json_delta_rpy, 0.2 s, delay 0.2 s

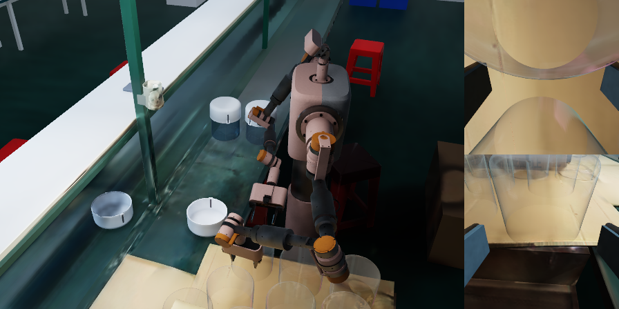R 181 254 112, 12 95 -30, 99 -12 1, 78. L 225 488 127, -7 -31 -95, -97 24 -1, 78. Camera 108 1615 1360, 12 -82 -56, -99 -14 0

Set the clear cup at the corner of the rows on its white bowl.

{"right": {"position": {"x": 0.8, "y": 5.2, "z": -1.7}}, "left": {"position": {"x": -3.5, "y": -5.8, "z": -1.8}, "rotation": {"roll": -3.3, "pitch": 0.9, "yaw": 0.9}}}
